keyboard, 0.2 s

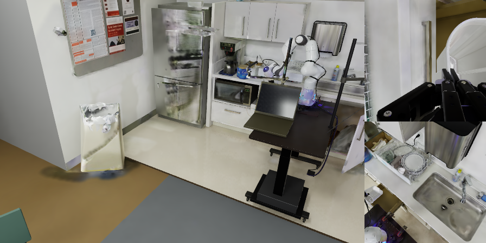R 1098 1120 3109, 51 72 46, -40 68 -62, 4. Camera 1180, 0 46 89, 100 0 0

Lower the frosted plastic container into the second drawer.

> a5 f29 w2 k1 x4
